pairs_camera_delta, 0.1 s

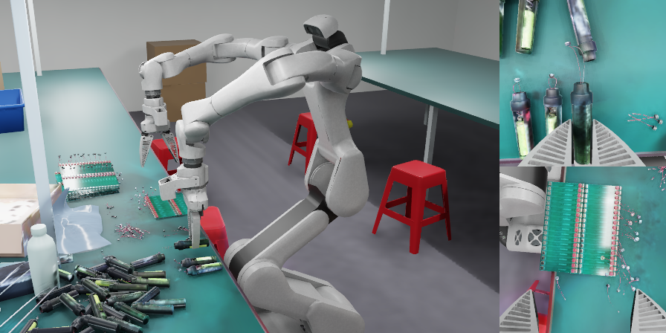R -334 -16 2086, 6 97 22, -90 14 -40, 119. L -162 220 1655, -1 94 34, -29 -32 90, 23. Base. Camera 830, 0 -94 -34

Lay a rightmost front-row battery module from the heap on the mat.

R: position x=+0 y=+0 z=+0 rotation rx=+0.1 ry=+0.0 rz=+0.0 | L: position x=+2 y=+3 z=+4 rotation rx=+0.1 ry=-0.5 rz=-0.1 grip=-8 | base forward=+0 left=+0 turn_left=+0.0
